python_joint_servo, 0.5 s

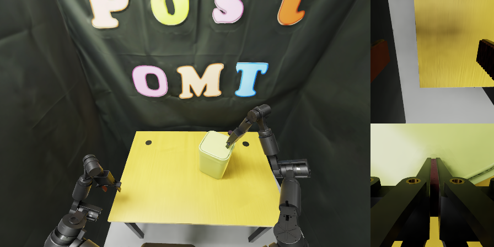R joints -29 46 89 -80 61 121 -5, 605 -301 309, 21 17 -96, 61 -79 0, 0. L joints 51 72 -96 -112 -48 142 -49, 369 459 127, -2 -2 -100, -1 -100 2, 86. Camera -84 -62 1216, 70 4 -71, 3 -100 -3
right.servo_j([-0.499, 0.806, 1.559, -1.396, 1.063, 2.113, -0.095])
right.gripper.move(0.000)
left.servo_j([0.899, 1.263, -1.673, -1.962, -0.845, 2.470, -0.858])
left.gripper.move(0.086)

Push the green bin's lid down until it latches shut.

right.servo_j([-0.387, 0.686, 1.616, -1.356, 1.131, 2.281, -0.136])
right.gripper.move(0.068)
left.servo_j([0.894, 1.265, -1.669, -1.958, -0.845, 2.470, -0.860])
